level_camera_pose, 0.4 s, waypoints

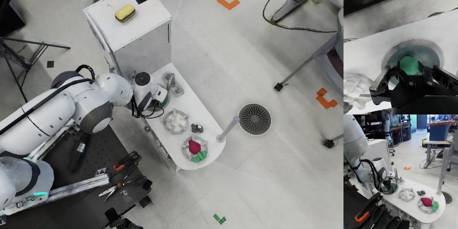R -89 1395 536, 10 99 9, -34 -5 94, 59. Camera 1366, 0 95 31, 100 0 0
R478849384510599509466495594059

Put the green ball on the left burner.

R479849385510599510466494594018
